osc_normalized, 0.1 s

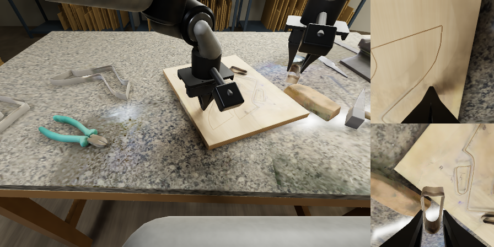R 444 -186 105, 0 0 -100, 43 90 0, 22. L 403 19 27, 2 -1 -100, -38 93 -2, 0. Base. Camera 66 59 312, 70 1 -72, 0 -100 -1

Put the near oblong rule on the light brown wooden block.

[-0.047, -0.125, 0.007, -0.001, 0.000, -0.056, 0.64, 0.000, 0.000, 0.000, 0.000, 0.000, 0.000, 1.00, 0.000, 0.000, 0.000]
